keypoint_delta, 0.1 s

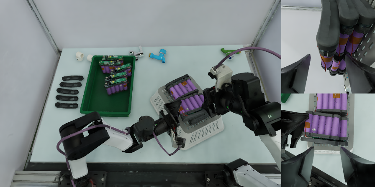R 213 676 389, -37 62 69, 88 0 48, 50. L 114 790 428, 89 3 45, 0 100 -7, 67. Camera 963, -5 84 54, 100 6 0

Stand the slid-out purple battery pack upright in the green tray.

R500500500500500501500500500 L502500499502504495502495495
